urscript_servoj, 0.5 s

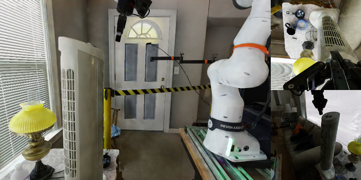R joints 1 -25 -7 -119 0 107 -17, 470 -44 764, 24 3 -97, -19 98 -2, 0. Camera 340 565 634, 8 -98 -16, -100 -9 0
servoj([0.0165, -0.4423, -0.1143, -2.0729, 0.0057, 1.8601, -0.3012])
rq_move(255)

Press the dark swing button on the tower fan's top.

servoj([0.0715, -0.2799, -0.1133, -1.8842, 0.0800, 1.8676, -0.3911])
rq_move(254)
